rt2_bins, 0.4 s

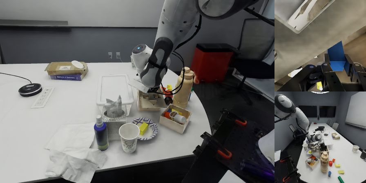R 615 -106 82, 2 -42 -91, 100 4 0, 30. Camera 160 535 605, 56 -62 -56, -72 -69 4

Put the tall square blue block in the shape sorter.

0 121 137 144 128 128 126 110
